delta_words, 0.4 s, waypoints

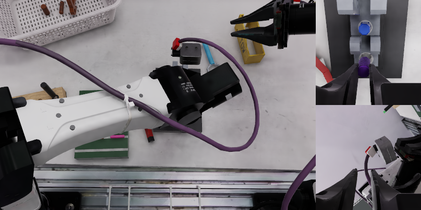R 153 445 334, -89 39 23, 15 73 -67, 18. L 45 609 231, 1 84 54, 100 0 -3, 15. Camera 690, -1 93 36, 100 1 0

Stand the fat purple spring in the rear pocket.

R up 5 near 3 ccw 1 tipleft 1 close 1 L right 0 close 8
